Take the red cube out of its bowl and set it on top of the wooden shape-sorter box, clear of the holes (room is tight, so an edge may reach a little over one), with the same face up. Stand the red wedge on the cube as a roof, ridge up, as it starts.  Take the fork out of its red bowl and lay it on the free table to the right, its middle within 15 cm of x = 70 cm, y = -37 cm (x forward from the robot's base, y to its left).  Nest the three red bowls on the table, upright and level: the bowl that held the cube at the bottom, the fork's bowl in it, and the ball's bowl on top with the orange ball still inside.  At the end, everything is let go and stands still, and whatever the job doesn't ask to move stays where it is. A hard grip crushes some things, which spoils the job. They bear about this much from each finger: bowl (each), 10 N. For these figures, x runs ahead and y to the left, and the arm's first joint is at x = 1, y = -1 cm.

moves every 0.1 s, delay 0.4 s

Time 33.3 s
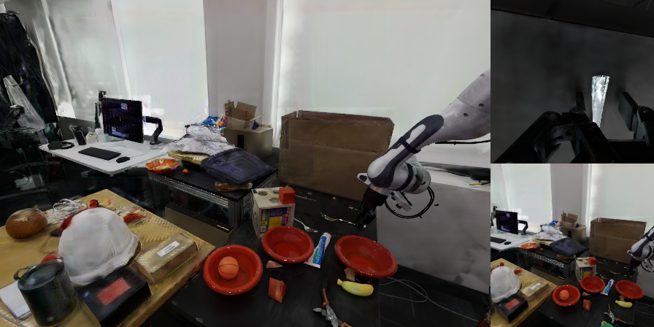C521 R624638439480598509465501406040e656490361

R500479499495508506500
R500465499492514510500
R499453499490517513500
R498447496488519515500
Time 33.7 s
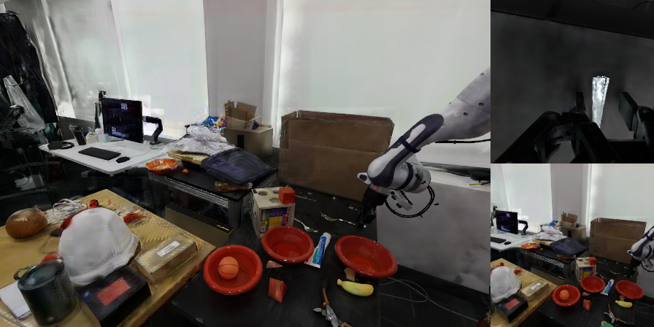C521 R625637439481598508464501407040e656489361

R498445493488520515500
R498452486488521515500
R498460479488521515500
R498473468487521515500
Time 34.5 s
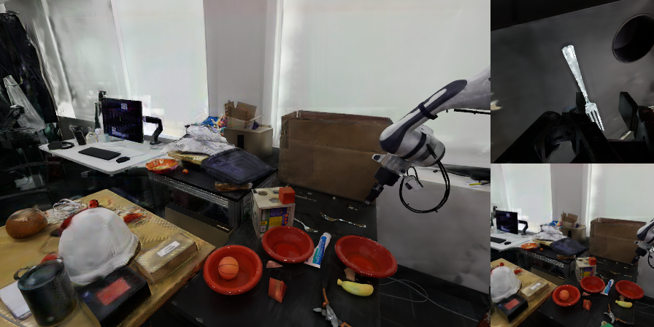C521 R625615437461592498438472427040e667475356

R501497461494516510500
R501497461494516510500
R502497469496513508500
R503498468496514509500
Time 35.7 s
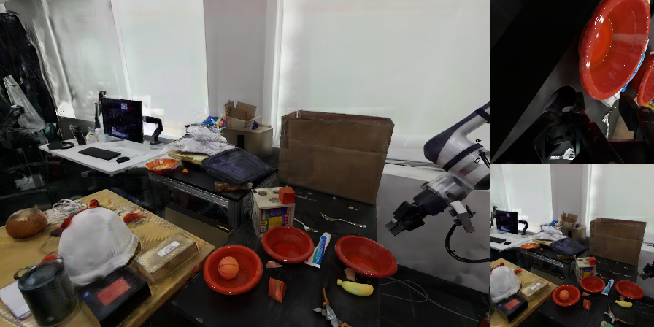C521 R626615398432573496429433479040e693469345

R499505495499511506500
R498504499500510505500
R498503502501509504500
R498503504502508504500
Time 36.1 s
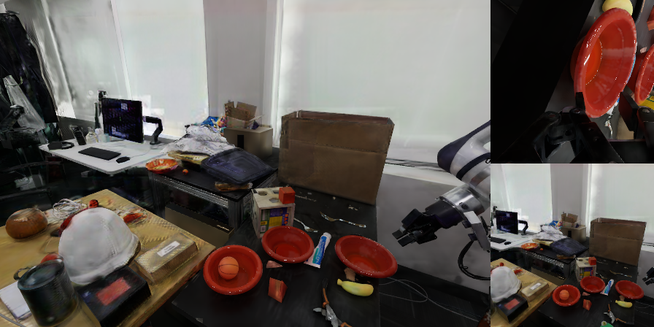C521 R627617389426567499433426494040e700472342

R499503505502507504500
R500503505502507503500
R500503505502507503500
R499502507502506502500
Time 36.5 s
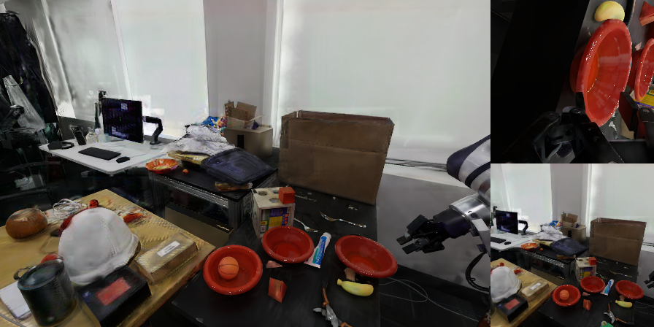C521 R626618384423563503437423503040e705475339

R499500510503505502500
R499500513504504501500
R499499514505503500500
R500499514505502500500
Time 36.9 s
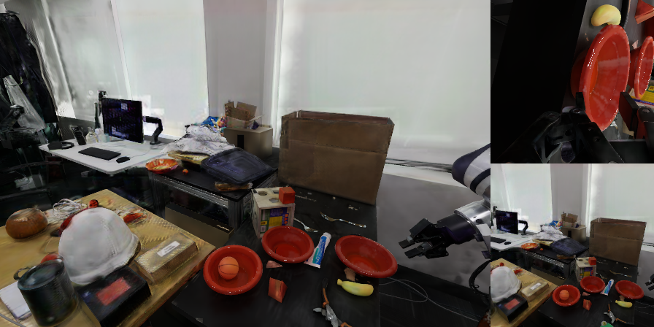C521 R627619381421561505440421509040e708478337

R500499514505502500500
R500500512504502500500
R501501509503502500500
R501502506
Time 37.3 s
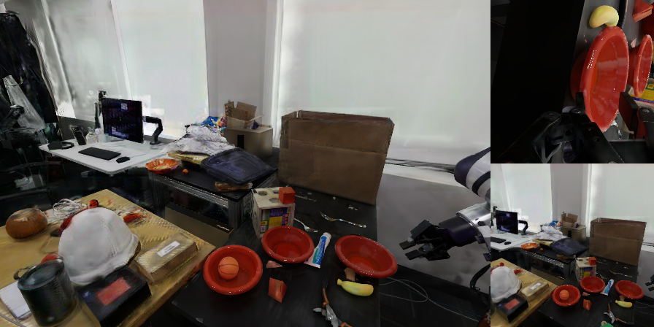C521 R626619381420560506441420510040e710479336

R500502504
R500501503
R500501502
hold
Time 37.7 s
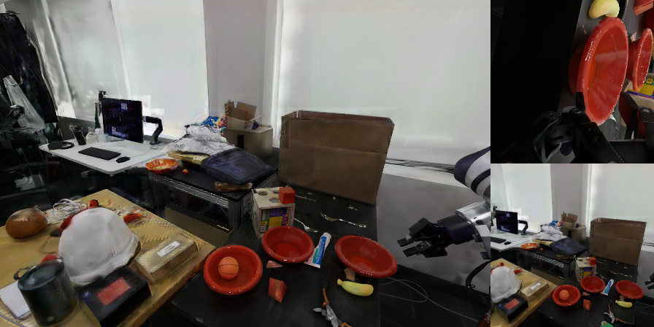C521 R626619383420560509441420508040e711480335

hold
hold
R494513499
R490524500
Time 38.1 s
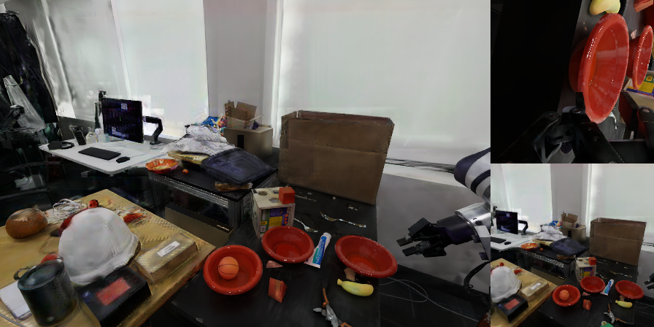C521 R626619384420559510441420508040e712482335

R488529500
R485530500499499500488
R484527500499499500488
R486522501499500499491
R488518501
R491514501
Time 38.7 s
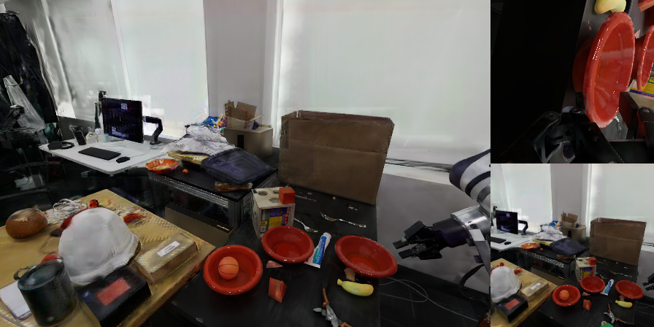C521 R624623384420559511441420508039e712486336

R492511502
R493509502
R493509502
R492508502
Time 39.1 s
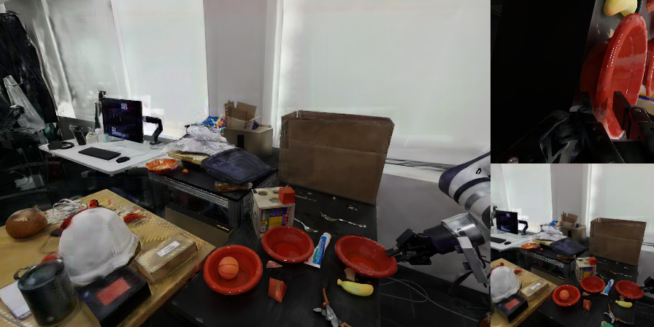C521 R619629384420560510441420509028e710492339

R493507502
R495505501
R498504501
R499502501
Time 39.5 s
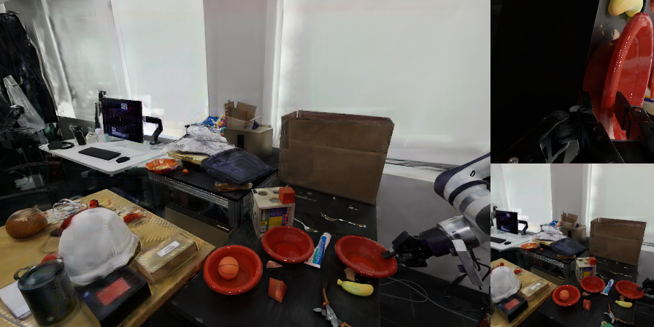C521 R617631384421560510441420509028e709495340

hold
hold
hold
hold
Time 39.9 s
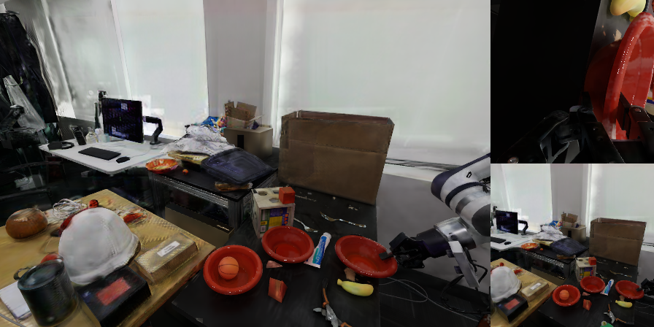C521 R616632385420560510441420509028e709497341

R500501500500499500489
R500501499500499500489
R501501499500500500492
hold
R502501499
R501501499
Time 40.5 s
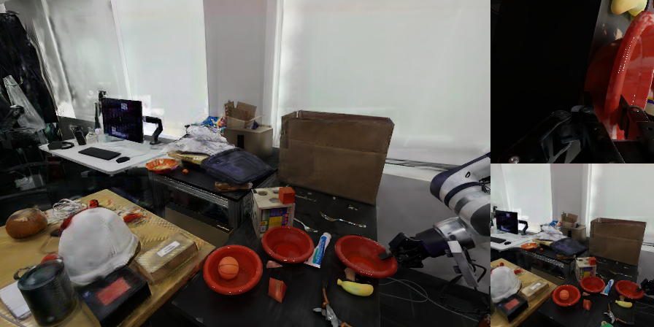C521 R615633385421560510440420508021e708497341

R501501499
R501500499
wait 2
R497491500
R494481500
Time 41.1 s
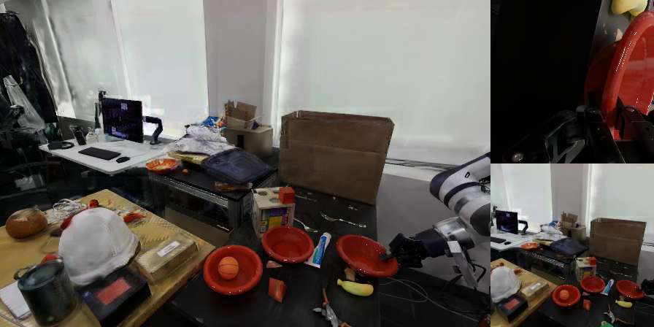C521 R615633385421560510440420508017e708497341

R493463500500497499500
R493445499500494498500
R482438500500491495500
R470436501499489494500
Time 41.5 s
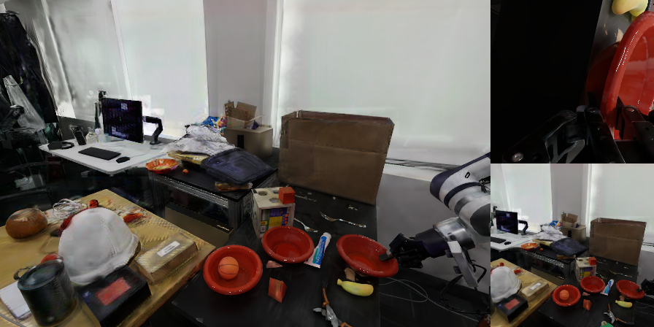C521 R615633385421560510440420509017e708496341

R460453500498489493500
R454471499497489493500
R454485499497491493500
R456493503498493493500
